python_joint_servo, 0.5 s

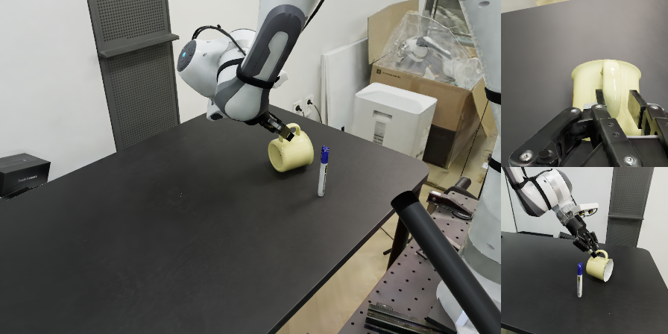R joints 13 31 -15 -114 -42 120 -44, 530 -169 109, -24 -69 -69, -95 32 1, 30. Camera -18 611 624, 54 -64 -54, -76 -65 0
arm.servo_j([0.221, 0.536, -0.267, -1.984, -0.726, 2.097, -0.767])
arm.gripper.move(0.030)

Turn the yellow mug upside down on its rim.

arm.servo_j([0.228, 0.555, -0.272, -1.961, -0.726, 2.061, -0.750])
arm.gripper.move(0.000)
